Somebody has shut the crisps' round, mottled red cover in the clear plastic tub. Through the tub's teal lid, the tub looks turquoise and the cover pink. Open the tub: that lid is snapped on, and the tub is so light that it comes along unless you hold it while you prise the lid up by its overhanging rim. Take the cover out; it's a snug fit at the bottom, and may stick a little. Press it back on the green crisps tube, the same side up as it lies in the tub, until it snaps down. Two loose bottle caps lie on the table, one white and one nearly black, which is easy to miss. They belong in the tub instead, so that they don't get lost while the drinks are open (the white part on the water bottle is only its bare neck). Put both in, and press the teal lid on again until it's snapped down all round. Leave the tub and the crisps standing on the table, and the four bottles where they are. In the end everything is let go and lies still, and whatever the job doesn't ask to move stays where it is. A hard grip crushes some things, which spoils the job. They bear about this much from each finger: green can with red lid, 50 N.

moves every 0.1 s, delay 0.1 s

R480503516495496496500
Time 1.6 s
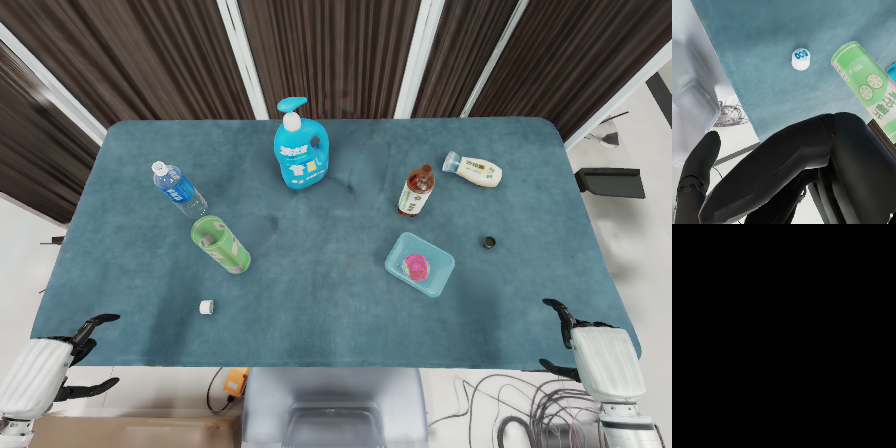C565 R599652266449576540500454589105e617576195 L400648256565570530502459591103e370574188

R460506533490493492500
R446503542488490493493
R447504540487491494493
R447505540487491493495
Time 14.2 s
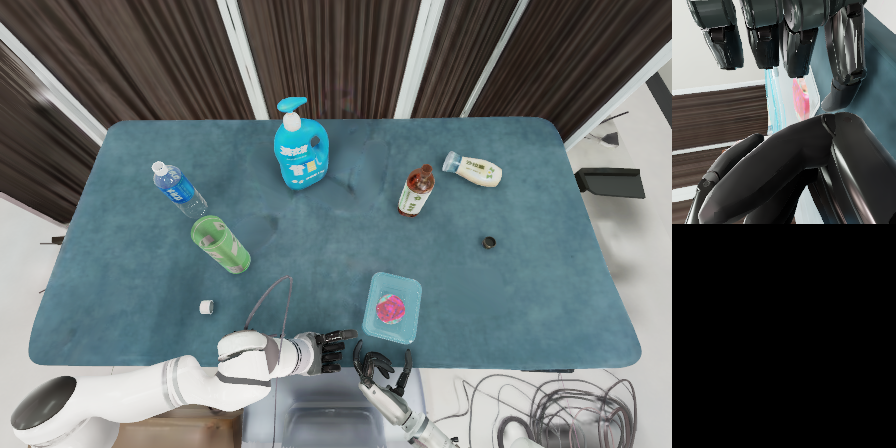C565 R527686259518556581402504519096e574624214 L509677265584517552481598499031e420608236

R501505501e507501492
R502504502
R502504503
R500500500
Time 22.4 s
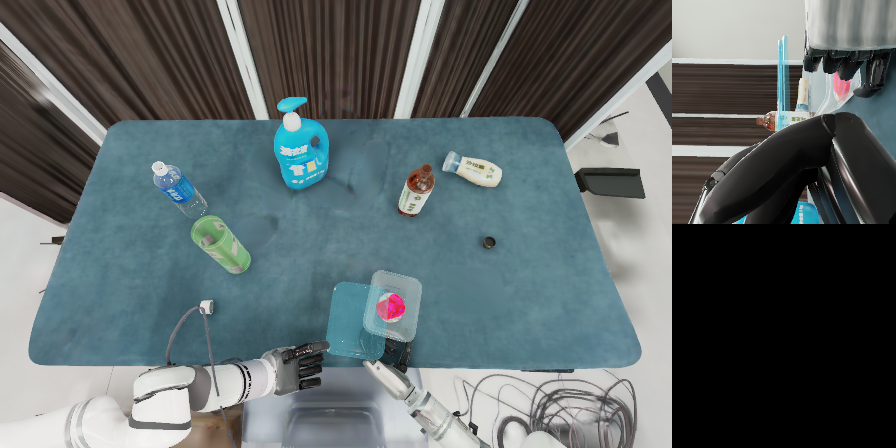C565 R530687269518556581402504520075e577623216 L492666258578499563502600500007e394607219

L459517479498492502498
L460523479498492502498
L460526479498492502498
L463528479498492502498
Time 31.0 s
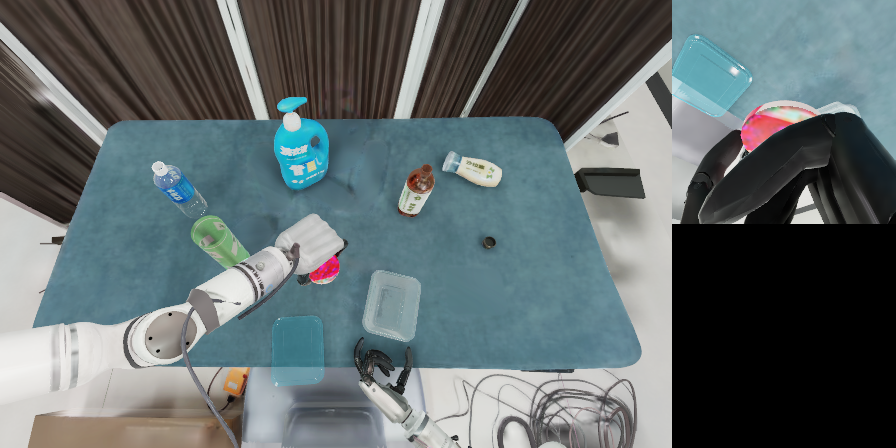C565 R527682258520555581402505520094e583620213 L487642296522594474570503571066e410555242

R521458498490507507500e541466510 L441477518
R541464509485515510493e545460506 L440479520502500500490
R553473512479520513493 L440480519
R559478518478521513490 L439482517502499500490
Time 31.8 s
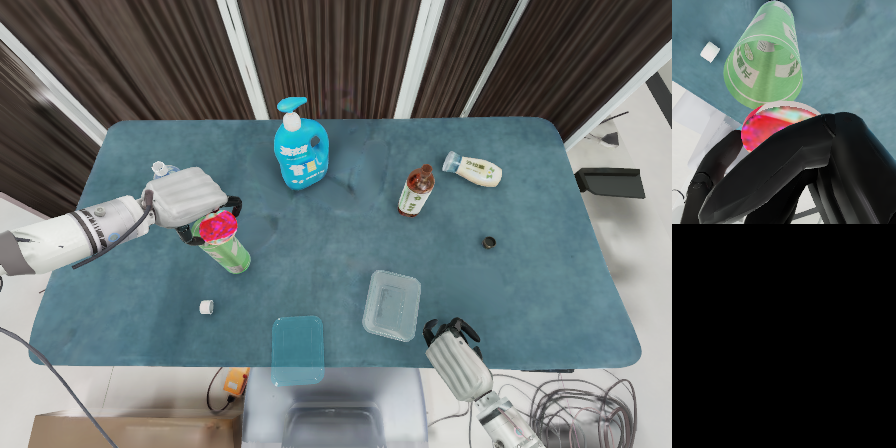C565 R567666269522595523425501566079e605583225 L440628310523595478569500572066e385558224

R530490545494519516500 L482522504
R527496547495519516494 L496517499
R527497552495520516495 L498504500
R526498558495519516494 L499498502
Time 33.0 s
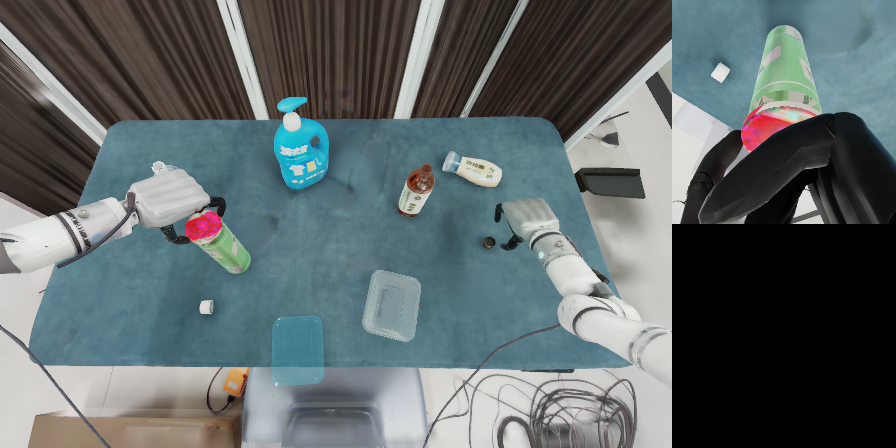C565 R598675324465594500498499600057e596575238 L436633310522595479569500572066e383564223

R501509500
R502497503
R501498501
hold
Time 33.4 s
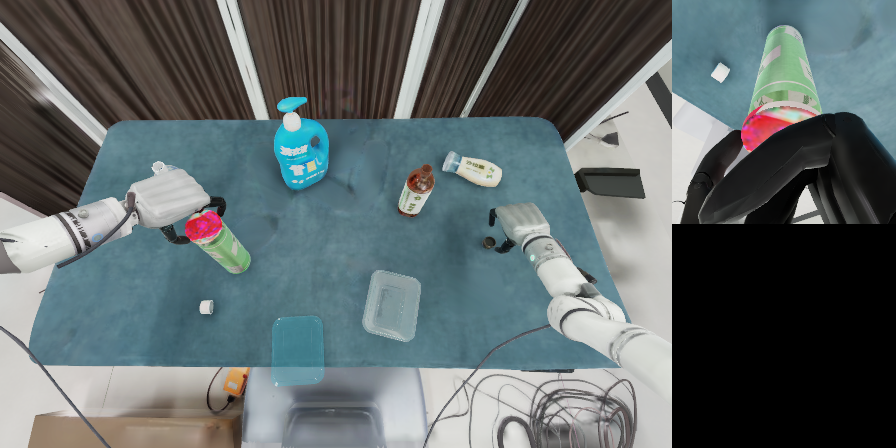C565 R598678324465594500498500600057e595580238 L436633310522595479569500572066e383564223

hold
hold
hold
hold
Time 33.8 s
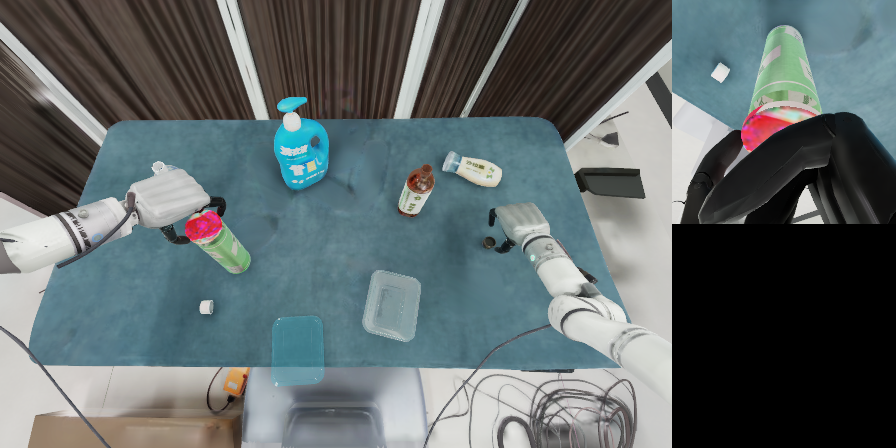C565 R598678324465594500498500600057e596580237 L436633310522595479569500572066e383564223

hold
L501501500
L502503500
L502505499
L501507498
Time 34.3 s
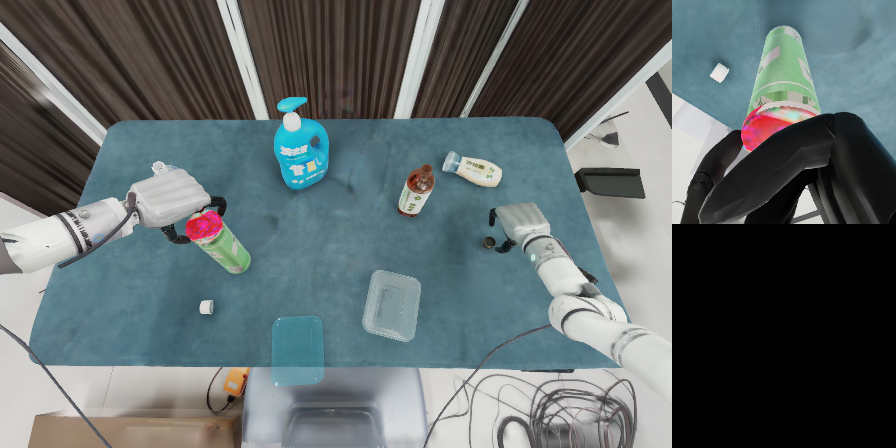C565 R598677324465594499498500600057e596580237 L437634311522595479569500572066e383565223

L500507498
L500507499
L501504500
L500502500
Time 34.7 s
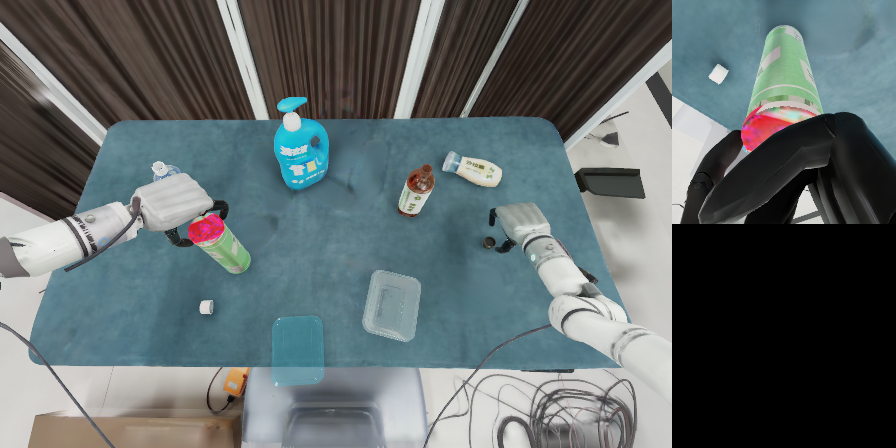C565 R598677324465594500498500600057e596580237 L437636310522595479569500572066e383566223

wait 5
L500503499
L500505498
L500506497
L500508495
L500509494
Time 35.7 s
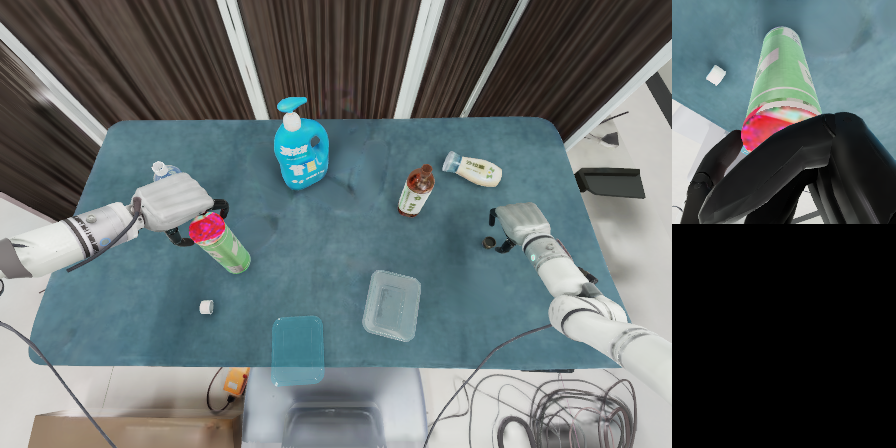C565 R598677324465594500498500600057e596580237 L437636311523595480569499573066e382567223

L500510494
L500509494
L500506496
L500506496
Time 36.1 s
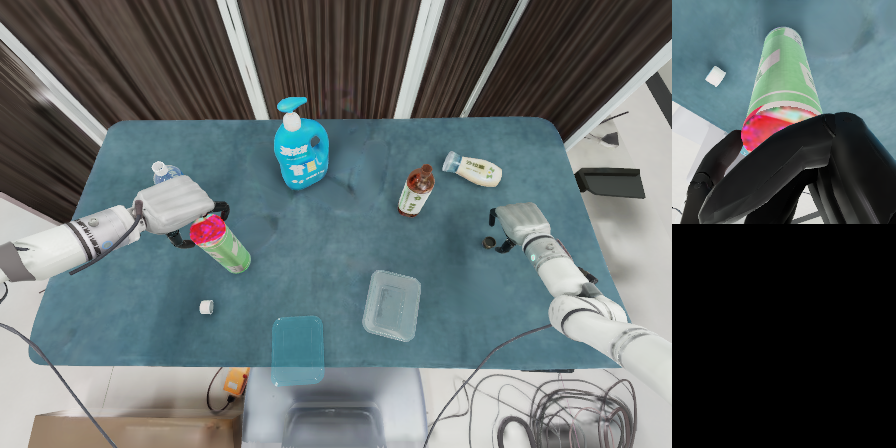C565 R598677324465594500498500600056e595582237 L437638310523595480569499573066e382568222

L500506496
L500506495
L500506495
L500506495
L500506495
R501510499 L500503498
R502520499499500499500 L500500500
R501528497 L500500500498501500528
R498528498 L500500499499501500528
R499517499500500500460 L500483498500500500515
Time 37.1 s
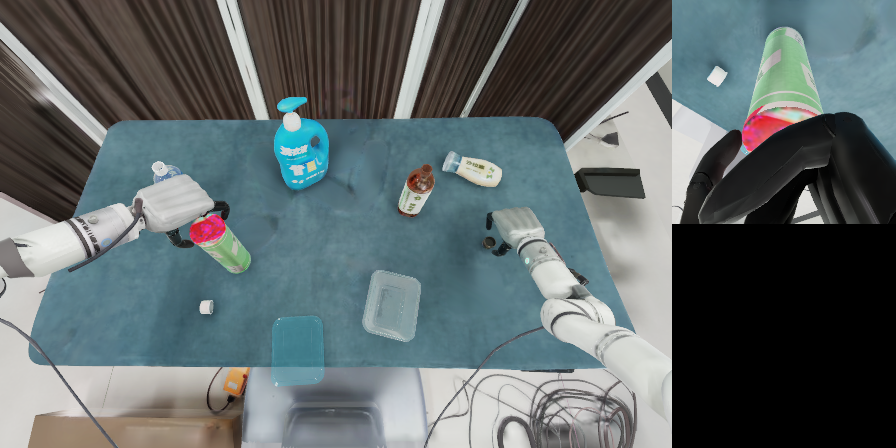C565 R599686324465594499498500600056e594588237 L436638310522595478569500572081e382566222

R499507499500500500460 L500466497
R500500501500500500473 L493469484497495495500
R499500500500500500477 L489482468493490491500
R499501500500500500477 L480496455489486488494
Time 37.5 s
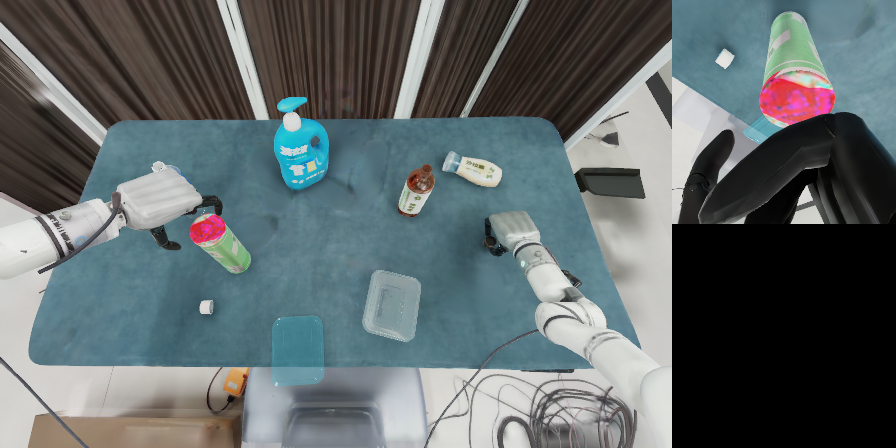C565 R599688324466594499498500600029e592591236 L434628303530592475564500577082e380560215

R498500500500500500477 L477500450489484486494
L477507451489483485494
L480508455488483485495
L484515465490482489493
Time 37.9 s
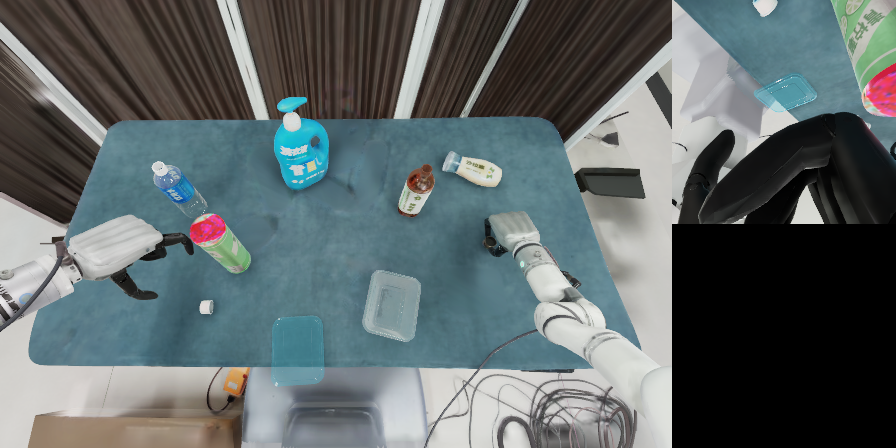C565 R599688324466594499499501600029e592591236 L426631282554579470546502589078e373558197

L487521472493482493495
L492532484499483504493
L494540495504483514495
L499548505505483518492
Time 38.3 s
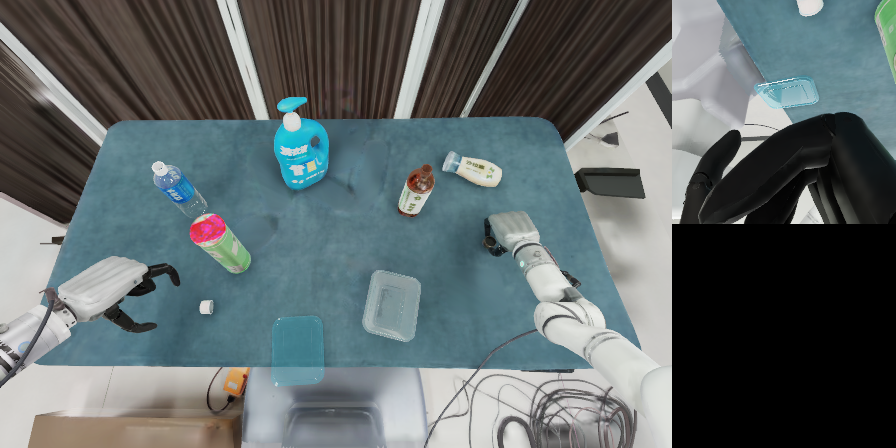C565 R599688324466594499498500600029e592591236 L423643274556581482523505597067e372565191

L500553513505482518495
L503552514505483517494e513566548
L505551511505484516500e525572545
L503545508504492510500
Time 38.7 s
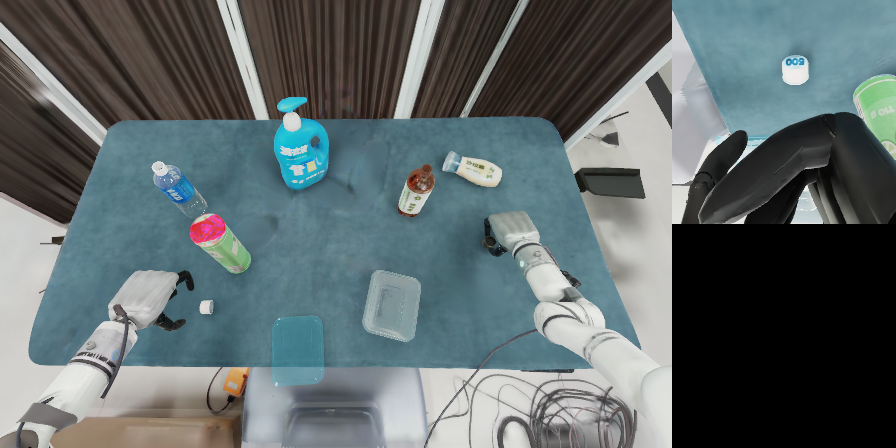C565 R599688324466594499498500600029e592591236 L423665279536593499498501600056e374585201

L503542504501497502500
L499524502
L502507499
hold
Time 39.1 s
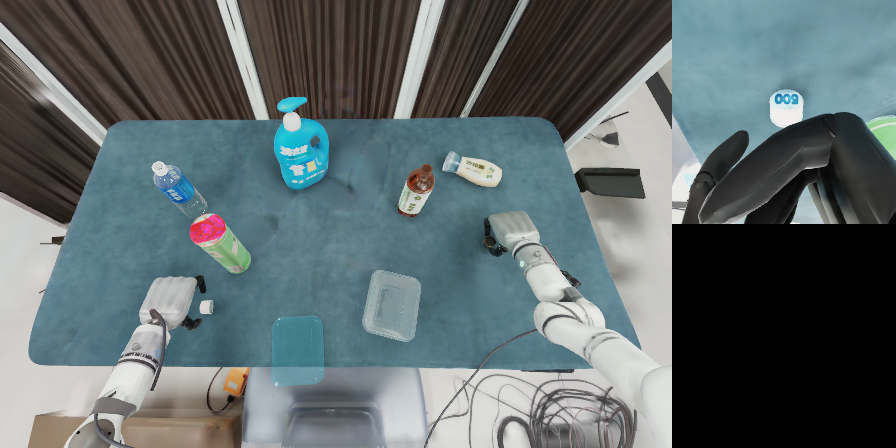C565 R599688324466594499498500600029e592591236 L424676280534594501496501600056e380598205

hold
hold
L499510501
L499521502
L500528500
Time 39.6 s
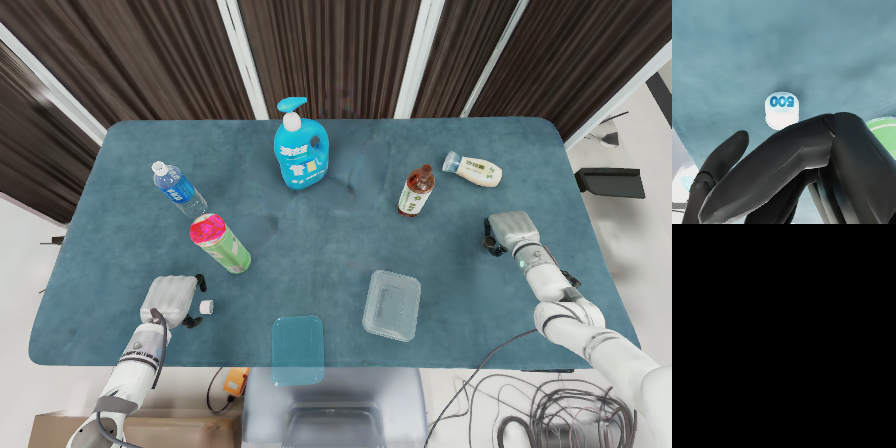C565 R599688324466594499498500600029e592591236 L423680281534594501495500600056e380600204

L501527499
L501516499500500500460
L501505499500500500460
L501500500500500500475
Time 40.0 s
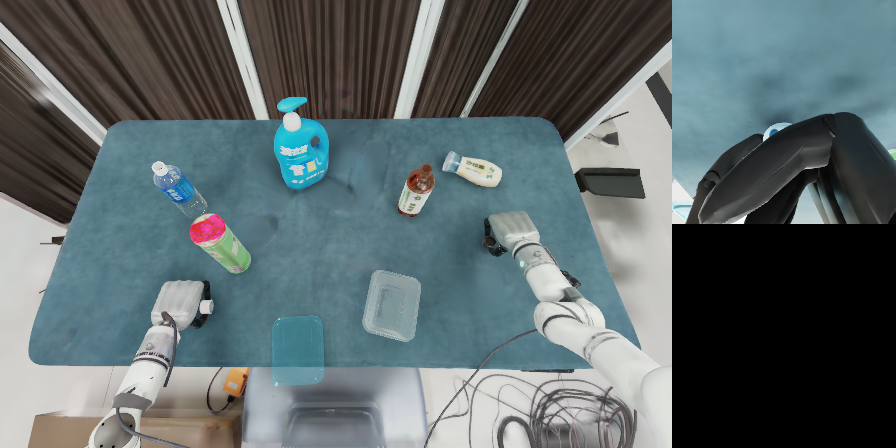C565 R599688324466594499498500600029e592591236 L423686281535594501496500600030e383605203

L500500500500500500475
L500500500500500500475
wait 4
L502482500
L503465500
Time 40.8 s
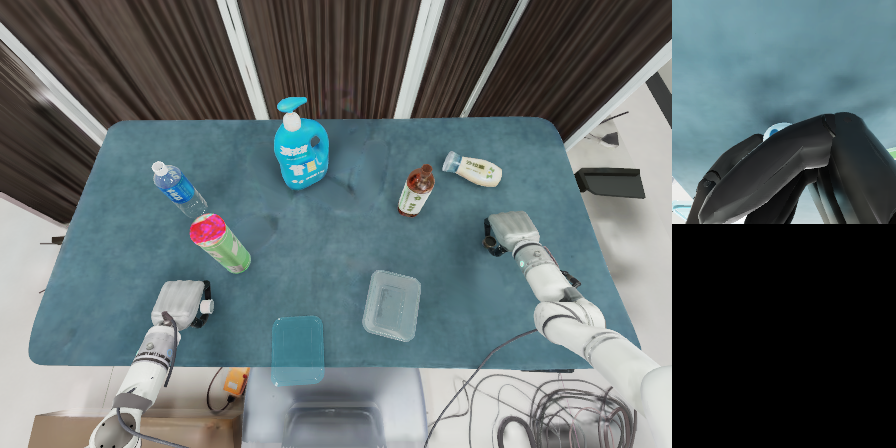C565 R599688324466594499498500600029e592591236 L424684280534594500496501600030e382603204

L521467502501505500490
L536480500500510500490
L555488497500514499490
L559493497500515500490
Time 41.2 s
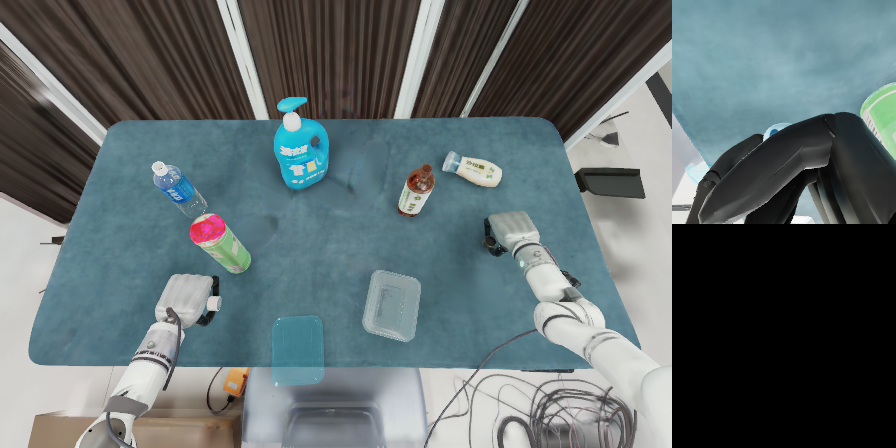C565 R599688324466594499498500600029e592591236 L437674281534594498508500600030e383600211

L564495497499516500490e522501535
L564495497499516500490e525498537
L563495497500517500490
L562496497500516500490
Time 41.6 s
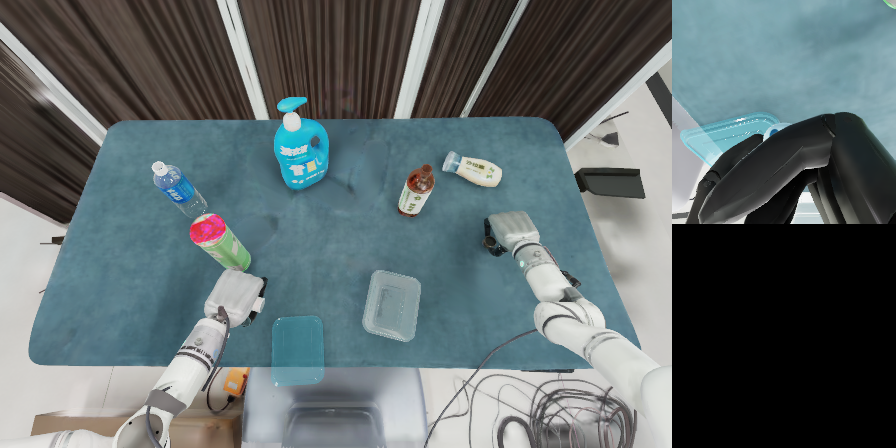C565 R599688324466594499498500600029e592591236 L463671280532594489531500595030e393600224

L563495497500516500490
L565494497499516499490
L564494498499516499490e537488530
L564493497500516499490e540486528
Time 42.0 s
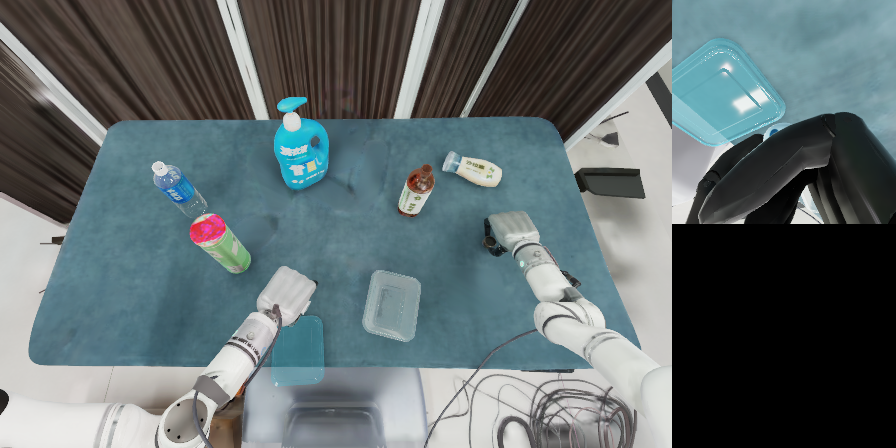C565 R599688324466594499498500600029e592591236 L488670280529594482551501586030e406599235

L563494496500517500490
L563495495499517500490
L564493497500517499490
L565493496500517499490
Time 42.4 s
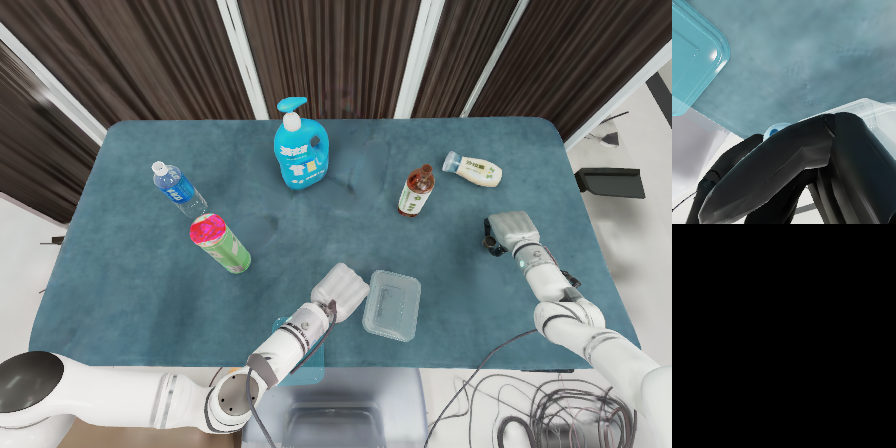C565 R599688324466594499498500600029e592591236 L513667280524594476570500572030e423594244

L554503495499514500490
L543511495499511500490
L523528496499506500490
L510539496
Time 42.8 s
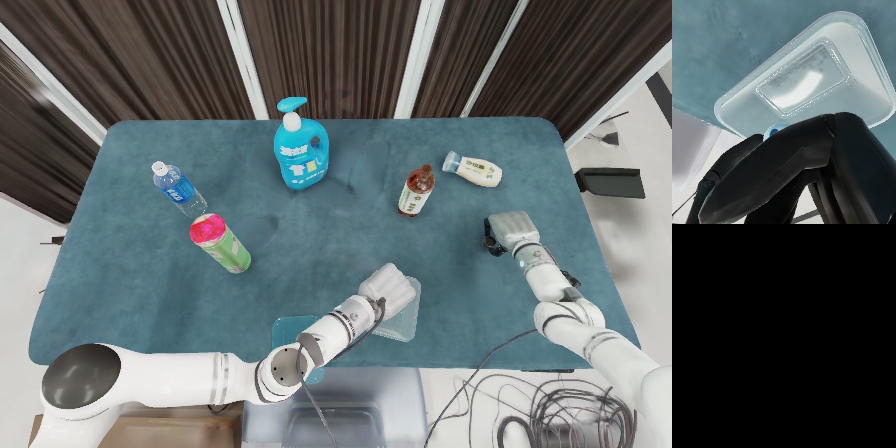C565 R599688324466594499498500600029e592591236 L531672279520594473580500560030e436596244

L502538497
L502529498
L502515499500500499518e505508495
L501504499500500499518e503499500
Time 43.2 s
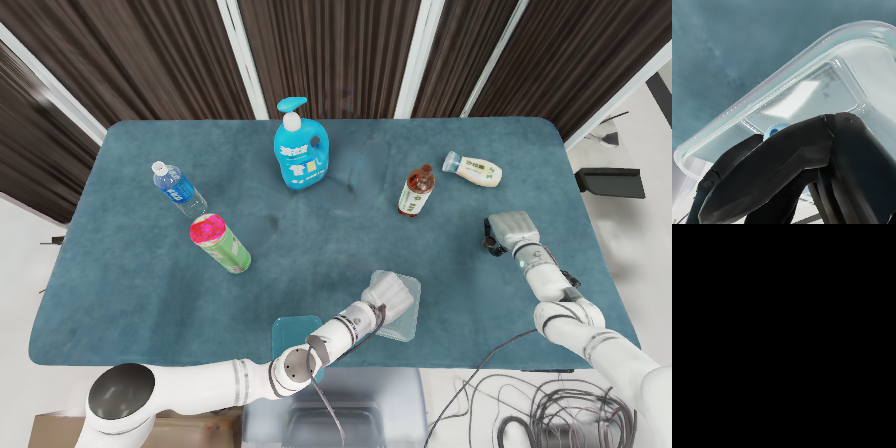C565 R599688324466594499498500600029e592591236 L531685278522593471579501561030e439604240

L499500501502502501516
L499500501501501501505
hold
hold
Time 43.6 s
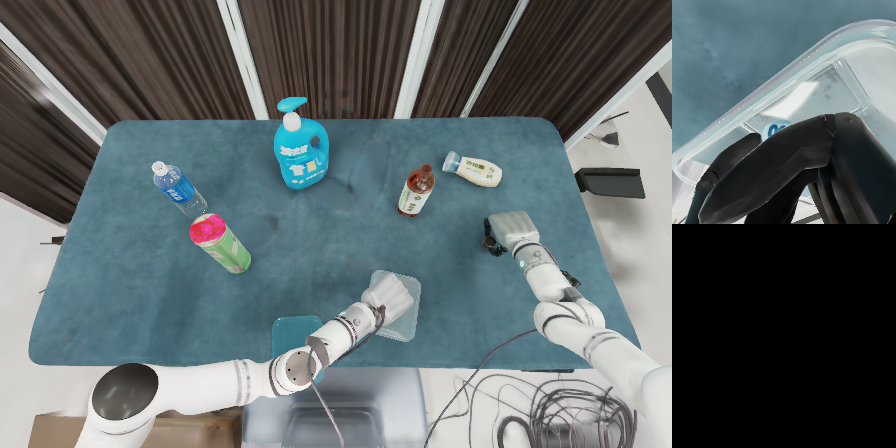C565 R599688324466594499498500600029e593590236 L531684278520594472580500560037e439603241

hold
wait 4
R498481499 L500477500
R496463498 L500454500
R478461492501496503490 L492454501496494497500
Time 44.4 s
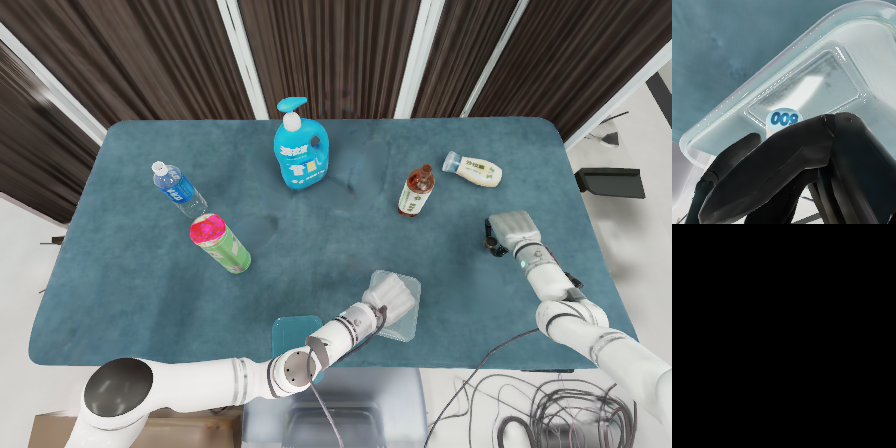C565 R598681323467594498498501600029e595584236 L531675278520594472581500559037e437599243

R462472481501489502490 L484468499491488495500
R447483470499485501490 L476482496484481491500
R445485469500485500490 L473490495479476488500
R442486469500485501490 L468497494477474488500e467504495
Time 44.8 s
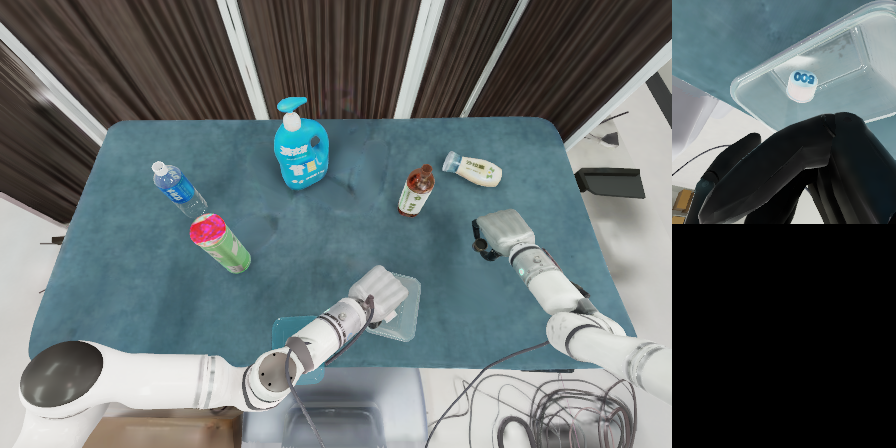C565 R580672313467594493479500598029e599571236 L523666275539583460565506576037e428591245

R442488468500485501490 L468497493477475488500e467505493
R442489469500485501490 L467499493478476489500
R441491468499485501490 L468498493477474488500
R441492468500485501490 L468498491478474488496
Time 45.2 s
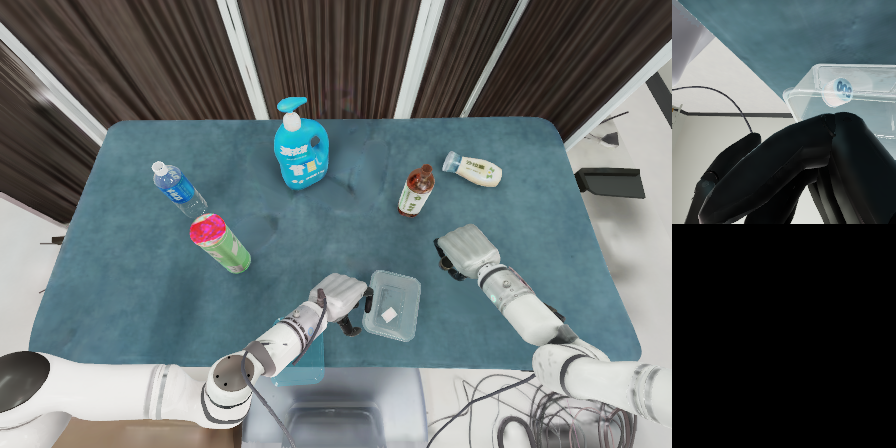C565 R556668300470594485458500591029e597566237 L511665271568558455537525589037e414595241

R441494468500485501490 L468499490478475488500
R449503472499487501490e484505514 L468500488477475488500
R457511477499489501490e484512514 L469501487477475488500
R477529486500494500490 L469502485477474488500
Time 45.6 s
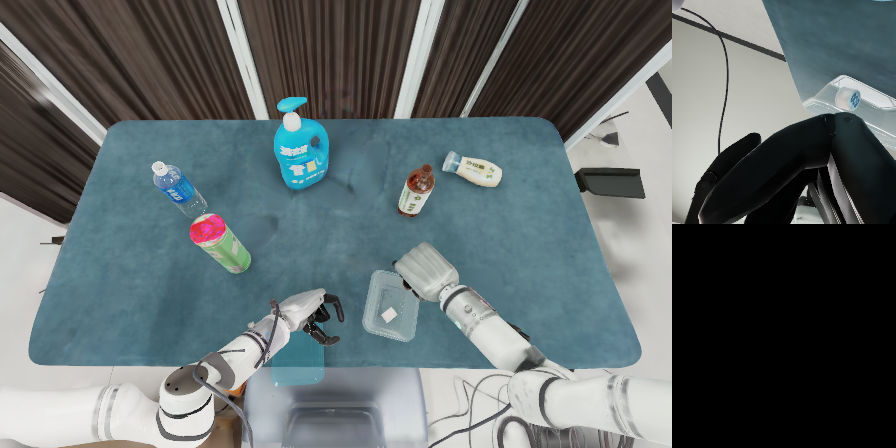C565 R536668290473594480442500581029e593568241 L498665266590531470512550586037e400600231

R489542493 L468502484478474488500
R500541498 L468504481479474488500
R500532499 L467505479479473488500
R500517500500500500520 L468506477479473488500e475506455
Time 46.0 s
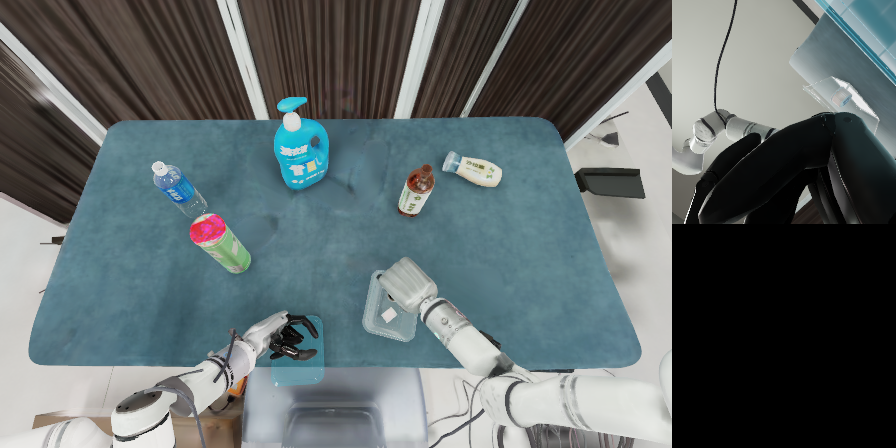C565 R533682288472594480440500580029e590579242 L486666258600508501494574567037e389604215

R501507499499500500520 L468507476479473488500e478502453
R501501500500500500515 L469508473479474488495
R501500500500500500505 L470508472479474488495
L470508471479474488500
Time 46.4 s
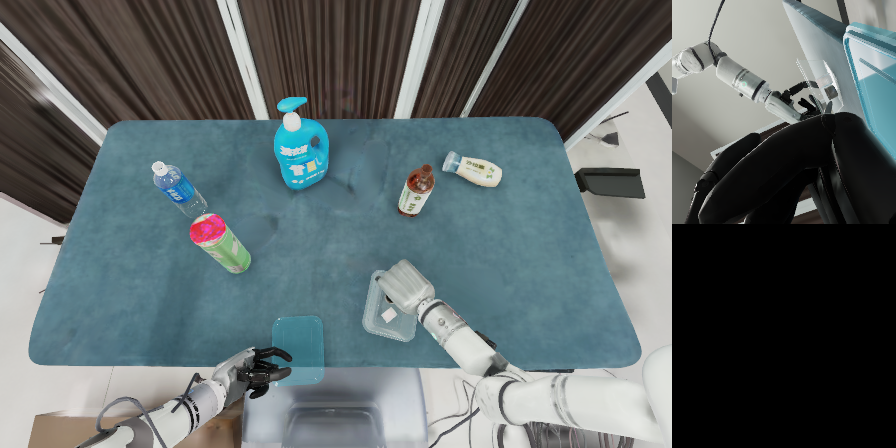C565 R533684288473594479440500580036e589582242 L473669247592496538488592538034e381605195

L470508471479473488500
L472511474479473488500
L476513477479473488500
L484521486486482492500
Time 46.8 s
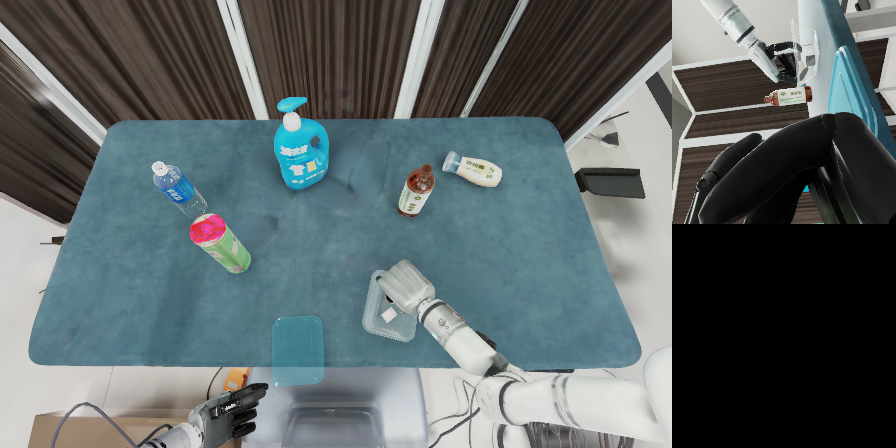C565 R534684288472594479440500580036e589582242 L462674237570498571497600506034e379603178

L491529492494492496500e503503494
L500535502499497498500
L507539506
L507522506
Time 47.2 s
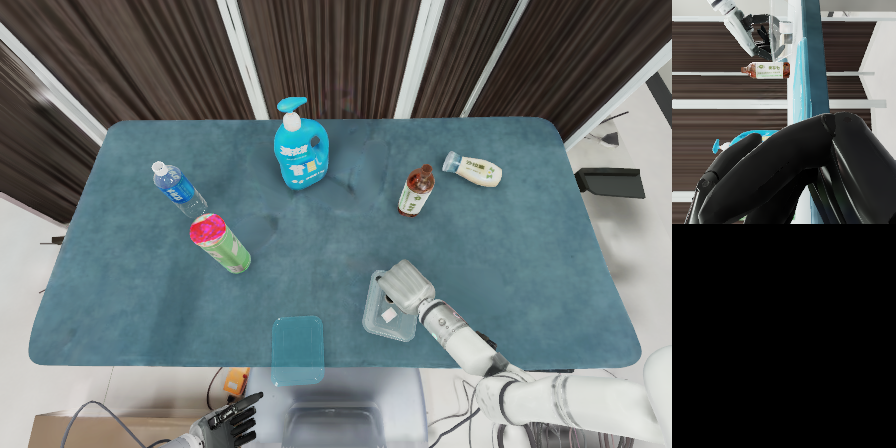C565 R534684288472594479440500580036e589582242 L461688236565500576500600500034e381605175

L503506502
hold
hold
hold
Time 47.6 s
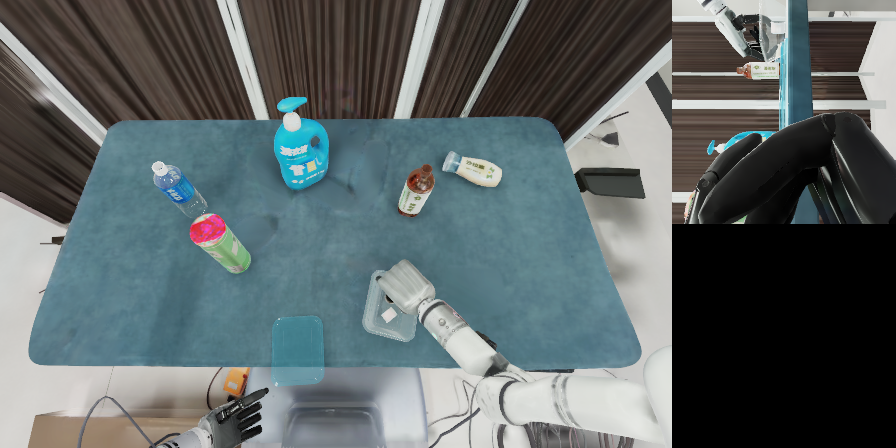C565 R534684288472594479440500580036e590579242 L461690236565499576501600501034e382608176

hold
R500480500
R500460500
R505453500
R513458496501500499500
R532472489501502498487
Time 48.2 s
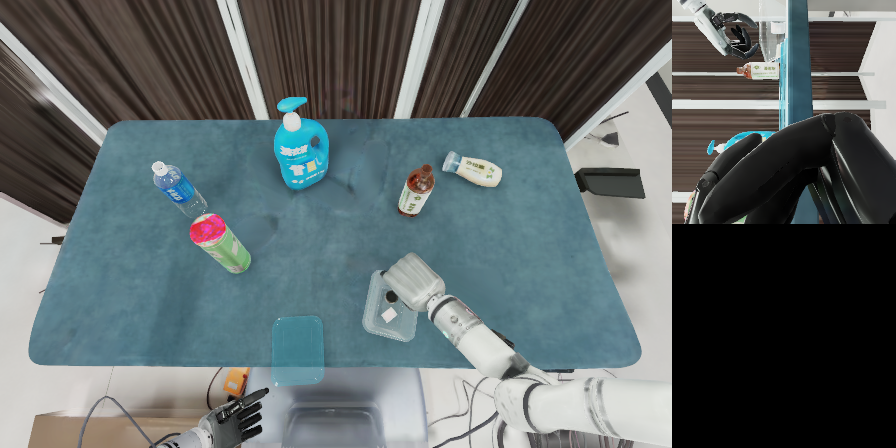C565 R537668287473594480441500580036e594568240 L461690236565499576501600500034e382608176

R545481484502504497487
R556488480502505496481
R554488480502504497487
R556488480502504496483
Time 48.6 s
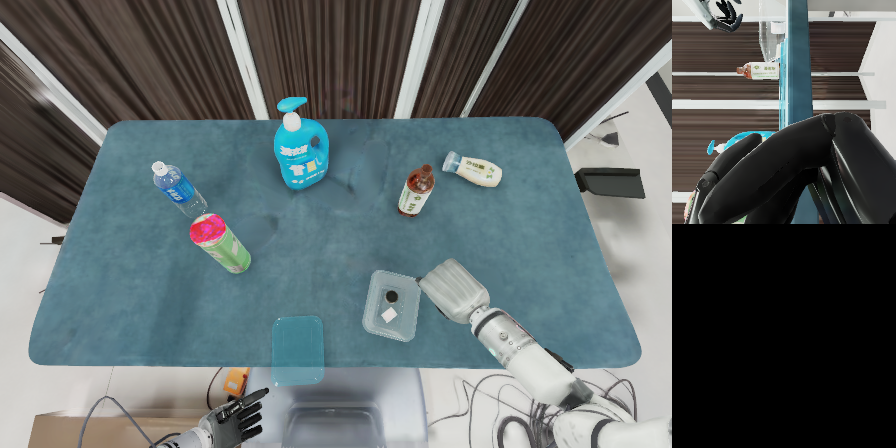C565 R556661280475595484445499583014e602558230 L461690236565499576501600500034e382608176

R557488480502505496488
R533493488501503497500
R512498496
hold
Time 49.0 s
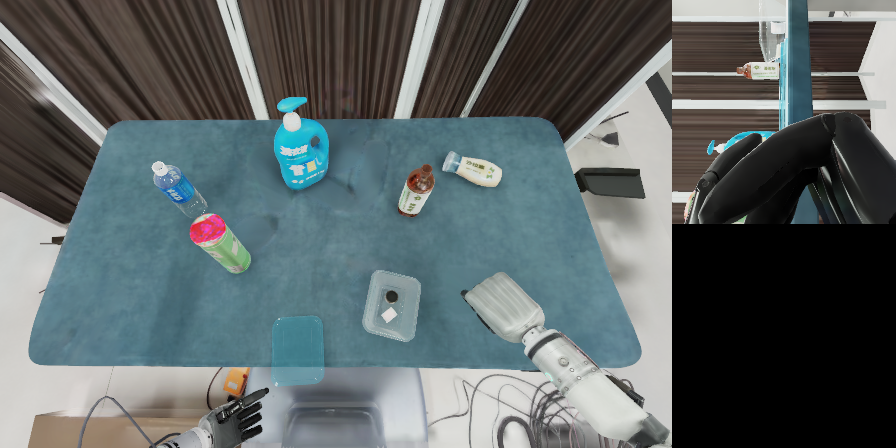C565 R571658276478597487449500586000e607553222 L461690236565499576501600500034e382608176

hold
R498500500
R498500500
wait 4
L506500505
L513501510
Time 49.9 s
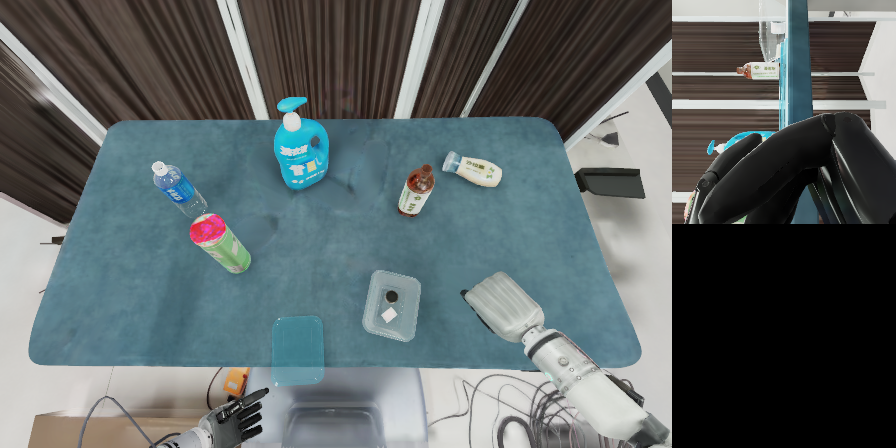C565 R570658276478597487449500586000e607553222 L462690237565500576501600500034e383609177

L515500515
L513500516
L507500510499500501468
L502500503499500501468
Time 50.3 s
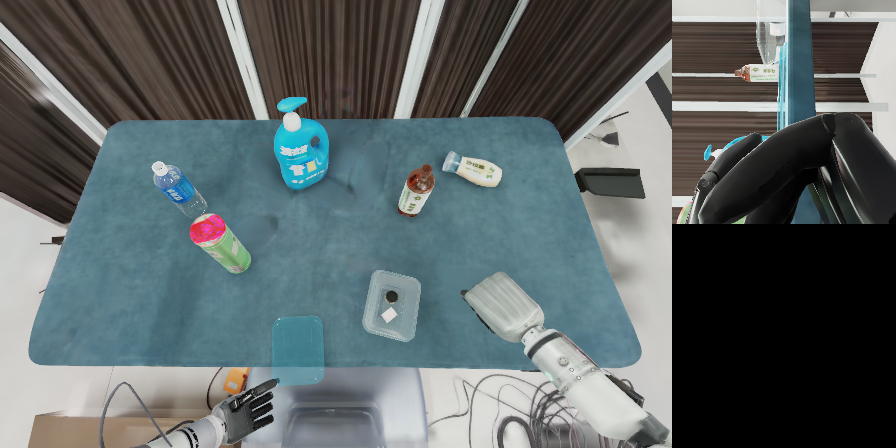C565 R570658276478597487448500586000e607553222 L468690242565500576501600500007e386613180

hold
hold
hold
L499489500
L499478500
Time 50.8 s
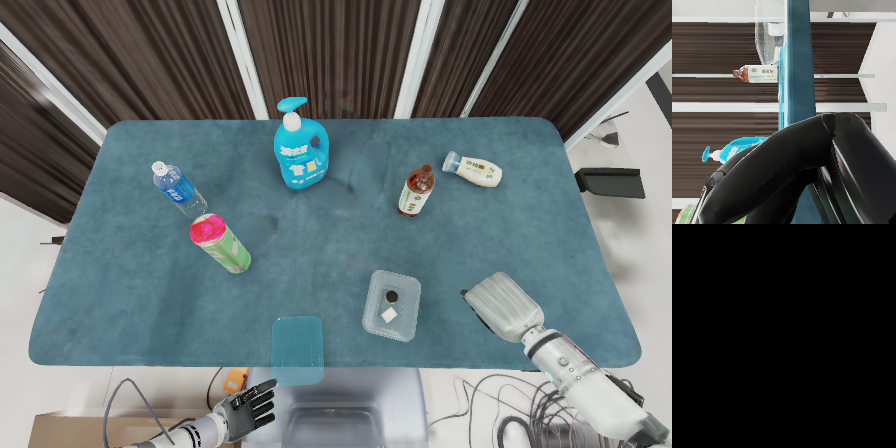C565 R570658276478597487448500586000e607553222 L468688242565501576500600499007e385613181

L499474502
L498476503
L499475510
L500472517
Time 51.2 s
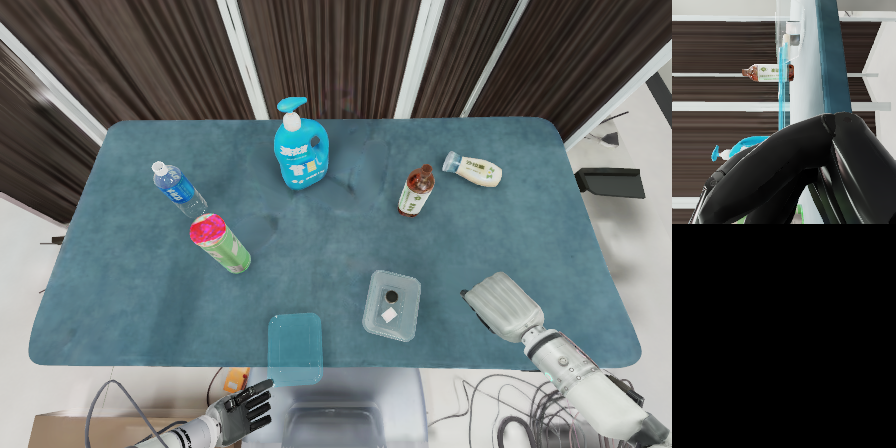C565 R570658276478597487448500586000e607553222 L467678243565501576500600499007e383610182

L500482512
L500494503
hold
hold
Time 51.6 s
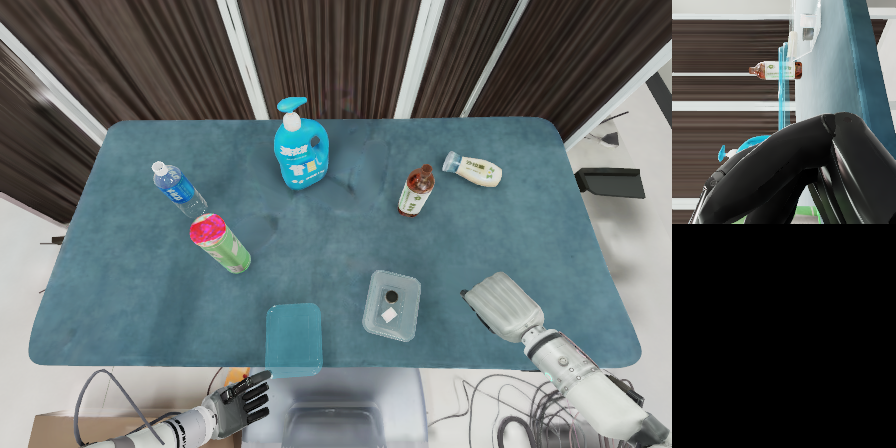C565 R570658276478597487448500586000e607553222 L467674247565500576500600500007e383609189

hold
L521494509499504501498
L541488519497507503498
L553482524498510503498
L552485522497510504498
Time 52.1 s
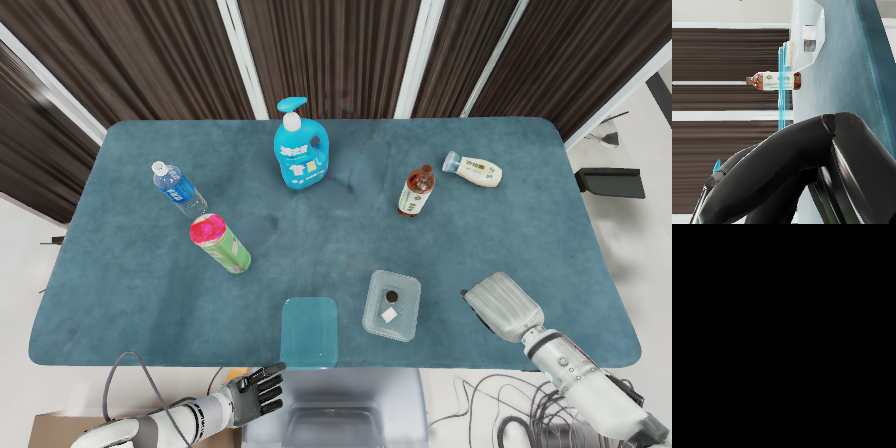C565 R570658276478597487448500586000e607553222 L480670253570505571496600497007e390611204

L552485522497509503498
L552484521497509503498
L552485521497509504498
L552484521496509503498
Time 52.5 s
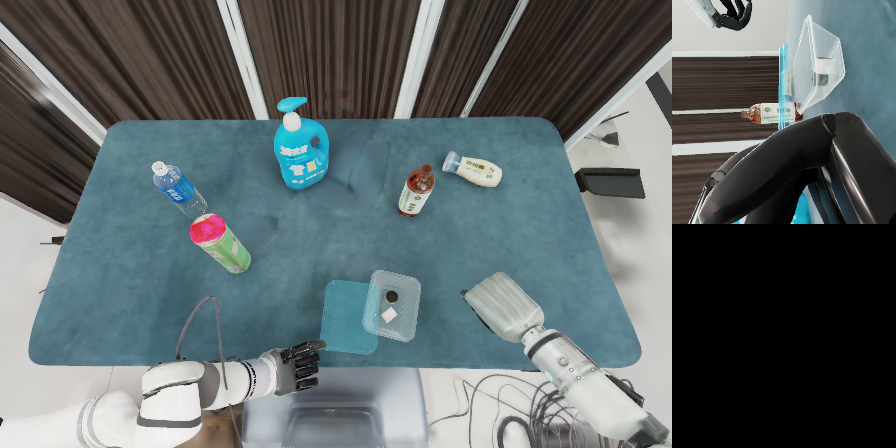C565 R570658276478597486448500586000e607553222 L500665263578512561490599493007e407608229

L549486519496509503498
L544490517496508503498
L528504509498505502498
L514516503
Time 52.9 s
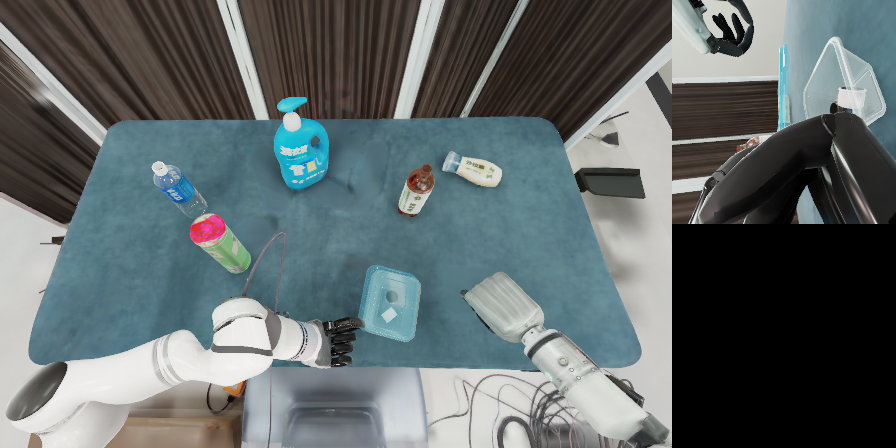C565 R570658276478597486448500586000e607553222 L517661270584518552485598490007e424602241

L504514500
L502504501
hold
hold
